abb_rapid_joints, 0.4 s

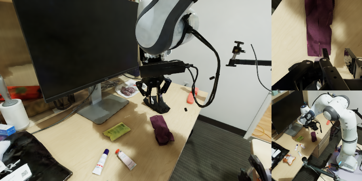R joints 12 16 -24 -127 0 138 37, 513 -138 141, -11 -10 -99, 74 66 -15, 30. Camera 321 296 421, 49 -74 -46, -82 -57 5
MoveAbsJ [11.6,16.3,-24.4,-126.6,0.0,137.6,37.3], vmax, fine, tool0;
g_MoveTo 29.5;

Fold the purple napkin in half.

MoveAbsJ [8.9,7.9,-23.5,-134.0,4.8,141.9,30.9], vmax, fine, tool0;
g_MoveTo 29.6;
